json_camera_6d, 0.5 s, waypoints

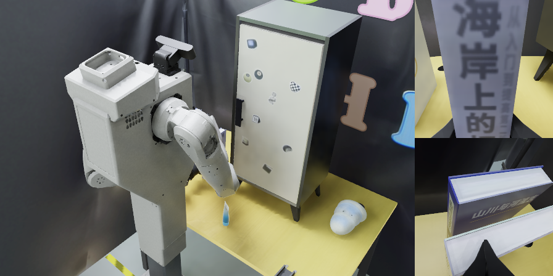R -71 -75 2237, -31 3 95, 81 -52 28, 0. L -1 123 2192, 61 -40 68, 79 33 -52, 34. Camera 1461, 0 -83 -56
{"right": {"position": [-0.071, -0.075, 2.237], "rotation": [-0.503, -0.853, -0.141, 0.807, -0.522, 0.277], "gripper": 0.000}, "left": {"position": [-0.001, 0.123, 2.192], "rotation": [0.017, -0.852, -0.523, 0.790, 0.332, -0.515], "gripper": 0.034}}

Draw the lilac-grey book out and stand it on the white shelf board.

{"right": {"position": [-0.071, -0.062, 2.240], "rotation": [-0.506, -0.854, -0.117, 0.806, -0.517, 0.288], "gripper": 0.000}, "left": {"position": [-0.077, 0.132, 2.154], "rotation": [0.010, -0.830, -0.557, 0.668, 0.420, -0.614], "gripper": 0.000}}
